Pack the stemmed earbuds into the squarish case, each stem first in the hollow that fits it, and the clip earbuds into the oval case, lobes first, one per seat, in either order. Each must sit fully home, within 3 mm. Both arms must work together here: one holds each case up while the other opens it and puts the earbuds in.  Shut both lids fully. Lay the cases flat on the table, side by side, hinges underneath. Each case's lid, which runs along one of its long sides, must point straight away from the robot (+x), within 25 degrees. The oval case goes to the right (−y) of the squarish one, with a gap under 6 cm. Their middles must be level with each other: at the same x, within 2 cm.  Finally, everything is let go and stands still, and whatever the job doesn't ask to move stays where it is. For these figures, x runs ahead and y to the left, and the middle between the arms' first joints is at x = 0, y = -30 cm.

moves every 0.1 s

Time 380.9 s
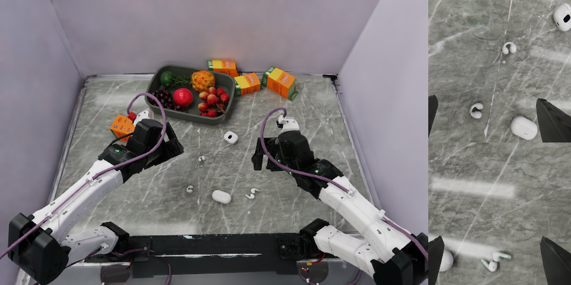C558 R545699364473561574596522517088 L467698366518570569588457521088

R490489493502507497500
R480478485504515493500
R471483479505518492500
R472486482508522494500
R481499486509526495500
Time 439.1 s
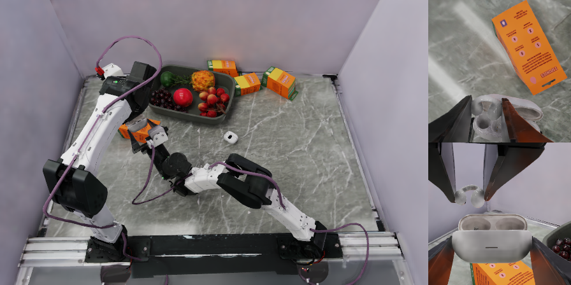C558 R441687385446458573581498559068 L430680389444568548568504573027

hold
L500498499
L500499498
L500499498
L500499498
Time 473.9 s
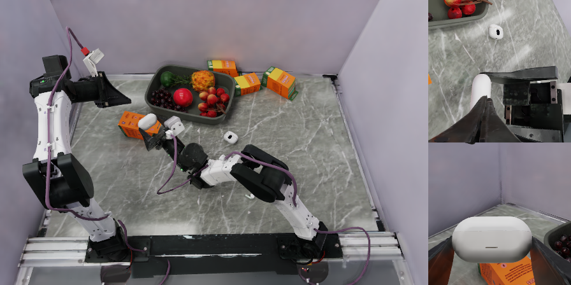C558 R451689387435465568572501569068 L438667395580536548559438449000

R526503488489510497490 L503505498497502498500
R528491487491510500490 L503503499498501498500
R531489488491510501490 L503502499
R536500488489512499490 L503501499
R538508488487512498490 L502500499
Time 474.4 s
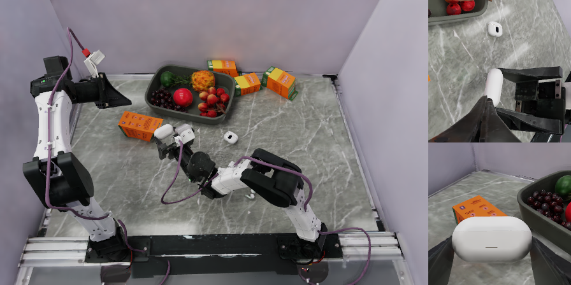C558 R463696383444479580581504558068 L438668394580537547559437450000

R538510489487512498490
R540512489487512498490
R530506491490509499490
R530506492490509499490
R532508492490509499490
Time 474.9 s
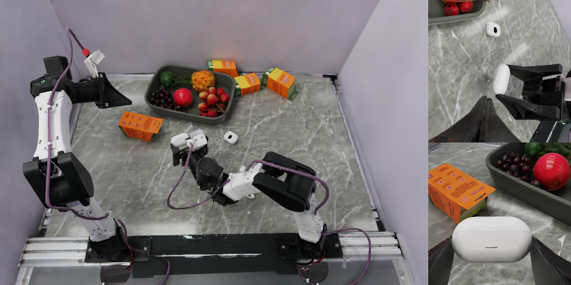C558 R476704381454494588588506547068 L438668394581536547558436449000

R538514491488510498490
R529508492490508499490 L500502500
R529509495490509499490
R532512496489511498490
R537517496487512496490
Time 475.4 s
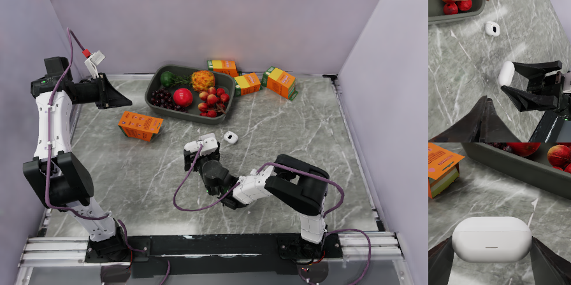C558 R487711378463507593593506537068 L439668394581536547558436450000

R541522498485514495490
R541524499484515494490
R537523501486514495490
R535529501484515493490
R532531501484515493490
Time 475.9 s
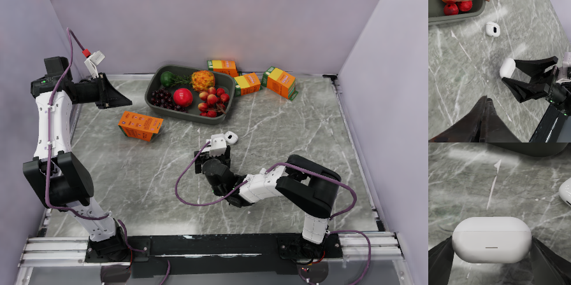C558 R499720378477526594597504522068 L439668394581536547558436450000

R527526500486514494490
R519520502489513496490
R511515503491512497490
R508514504493511497490
R508516503493510496490
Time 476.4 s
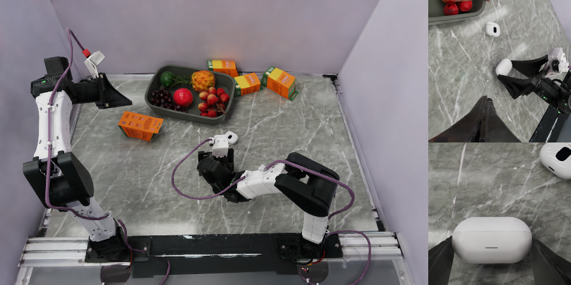C558 R503728378489539591599502512068 L439668394581536547558436450000

R510515503494509496490
R509510503496508496490
R507507504498506498490
R505506504500505498490
R505506504501504498490
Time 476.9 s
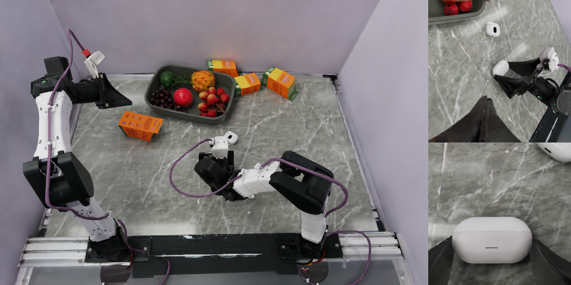C558 R505733377493544589600500508068 L439668394581536547558436450000

R504505504501504499490
R504503504502504499490
R503500504502504500490
R503498504502504500490
R504498504502504500490
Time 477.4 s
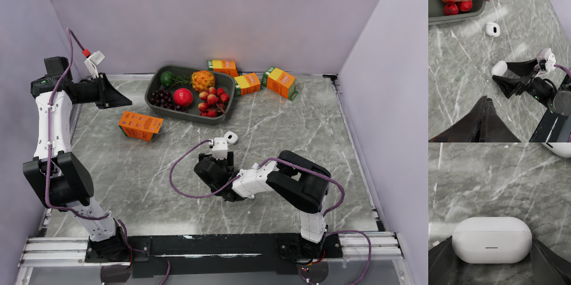C558 R505735377494545589600499508068 L439668394581536547558436450000

R504498504502504499490
R504498504502504499490
R504498504502503499490
R502498503
R501498502
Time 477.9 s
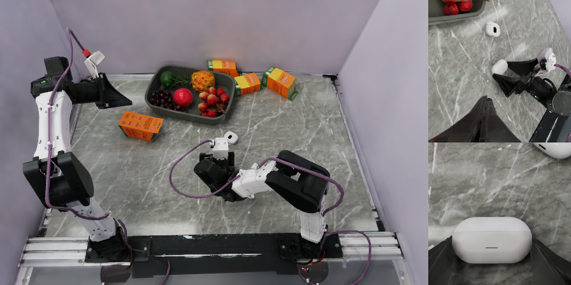C558 R506735378496543590600498505068 L439668394581536547558436450000

R500499502
hold
hold
hold
hold
hold
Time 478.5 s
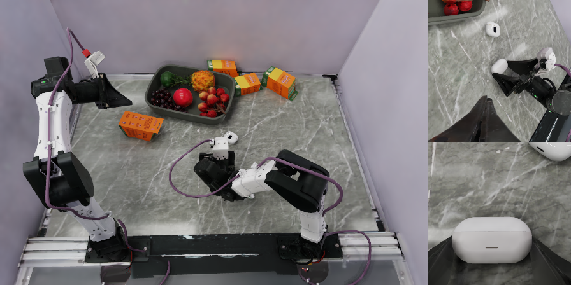C558 R506735378497543590600498504068 L439668394581536547558436450000

R499499499499500500518
R499499499499500500518
R500500499499500500518
R501501498
R502503498
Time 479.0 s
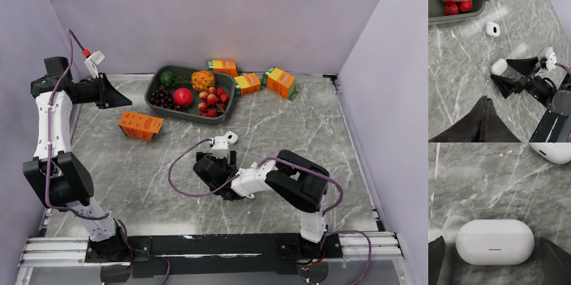C558 R505734379497543590600499504085 L439668394581536547558436450000

R502502498
R501502498
R501501498
hold
hold
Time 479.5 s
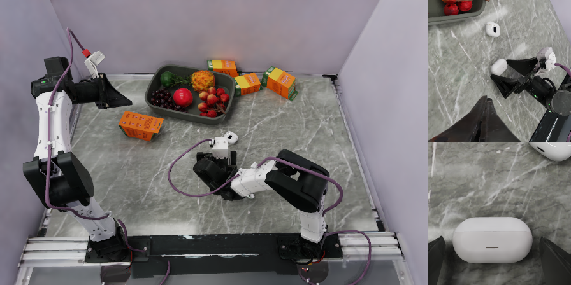C558 R506735379498543590600498504085 L439668394581536547558436450000

hold
R500490490 L514496500504499506540
R501480480 L528492500509498511540
R502478481 L529491500509498512540
R501472477 L533493501512498512538
R505474477 L529501506512495511534
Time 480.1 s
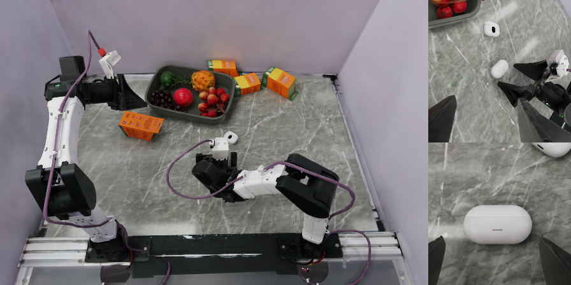C558 R505729374496544590600500505085 L449668392579539547561444444065

R508476475 L532517508509494511521
R508480480 L526514510507494509500
R518480480 L525511512509494509500
R528481480 L524511513511493508500
R537480476 L530515511511493508500
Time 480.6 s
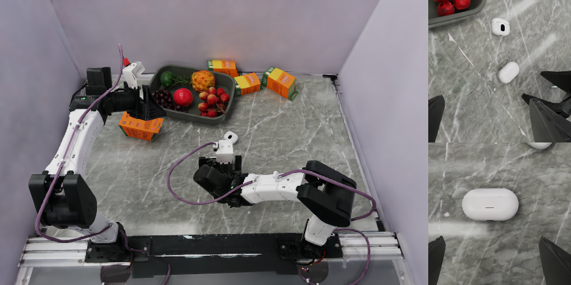C558 R509721366496544590600500505085 L461678392574546549567452443076

R533484480 L526509510510495506500
R530497484 L524507513511494506500
R528511487501501497500 L523508515512493506500
R531521487500501496500 L530514513512493507500
R523515490 L526509511510494505500
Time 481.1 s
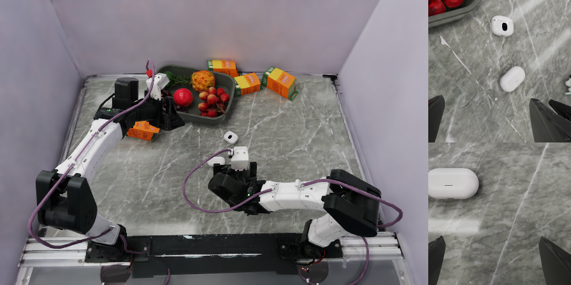C558 R521723360498546589600497504085 L474688391571549550570460441076

R510503495 L524507513511493505500
R500496499503500503500 L523508517512493504500
R498495500503500503500 L529516516511493505500
R500497500503500502500 L526514513509494504500
R500497499503500501500 L526517516509494504500
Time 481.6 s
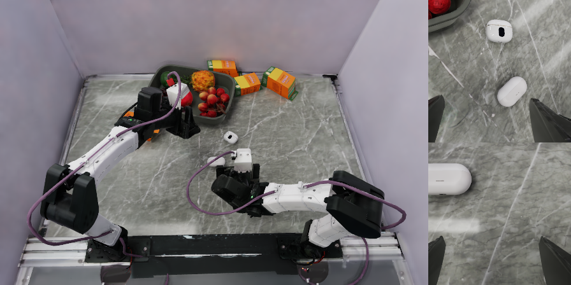C558 R522723360498545589600498504085 L485695391568550554572468439076

R501497499 L525518517509493504500
R501497499 L531521517510493505500
R500498500 L526517515509494504500
L525517516509493504500
L524516518510492504500
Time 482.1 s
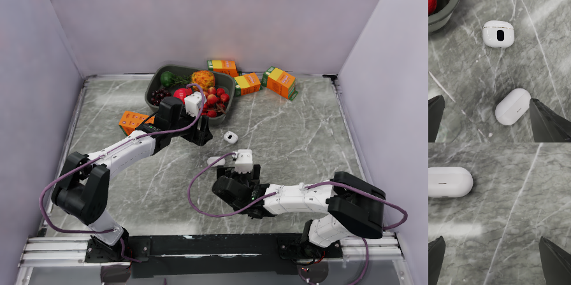C558 R522722360497543590600500503085 L495705392564552557575476438076

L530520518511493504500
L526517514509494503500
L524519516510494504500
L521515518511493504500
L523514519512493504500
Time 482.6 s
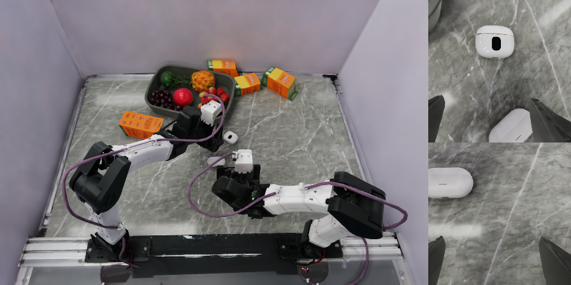C558 R522722360497543590600500503085 L505716393559554560577484438076

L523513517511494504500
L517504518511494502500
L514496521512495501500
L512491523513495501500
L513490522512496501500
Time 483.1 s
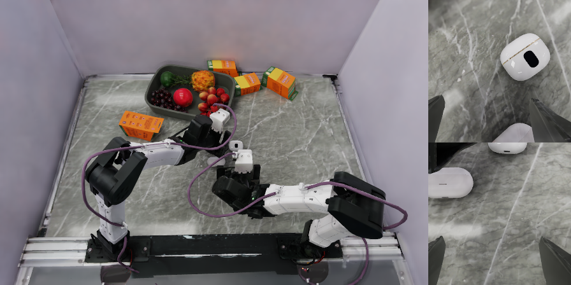C558 R522722360497543590600500503085 L509725394555556562579490439076

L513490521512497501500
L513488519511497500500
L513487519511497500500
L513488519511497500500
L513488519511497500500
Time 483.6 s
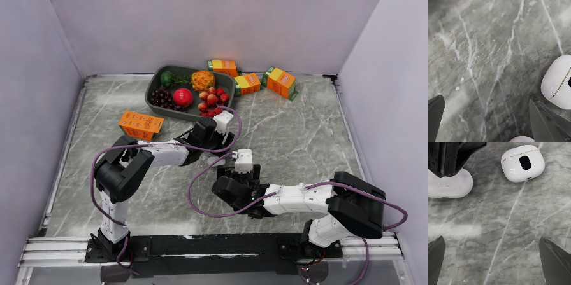C558 R522722360497543590600499503085 L511728395553555564579495439076

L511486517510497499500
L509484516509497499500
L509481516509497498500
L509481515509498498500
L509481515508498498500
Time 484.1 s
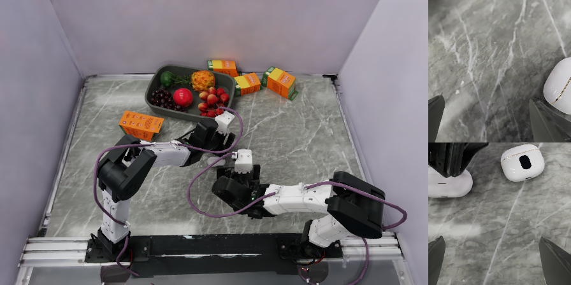C558 R522722360497543590600499503085 L512729396552555565580496440076

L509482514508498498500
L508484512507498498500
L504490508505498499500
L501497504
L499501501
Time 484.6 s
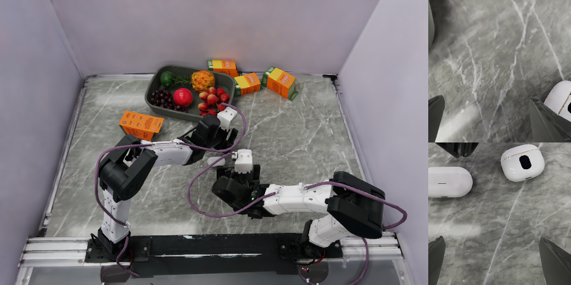C558 R522722360497543590600499503085 L514724400552549570581499441076

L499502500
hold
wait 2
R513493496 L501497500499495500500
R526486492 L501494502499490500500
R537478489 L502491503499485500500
